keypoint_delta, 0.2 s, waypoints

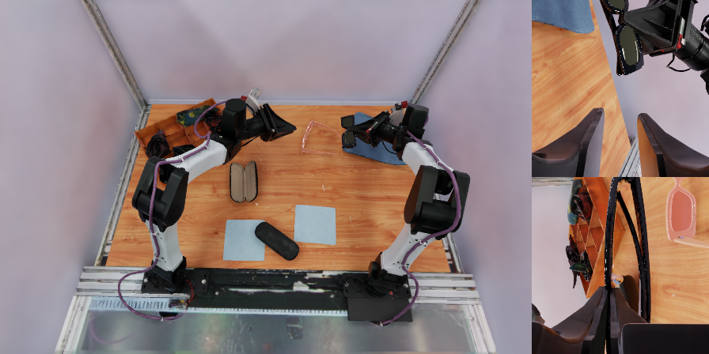R 280 770 627, -60 36 71, 37 92 -14, 3. L 66 719 590, 87 17 47, 31 -92 -25, 23. Camera 957, -1 87 50, 100 1 0

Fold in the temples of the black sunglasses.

R526503520522529505525517506 L510518506496532507475536511
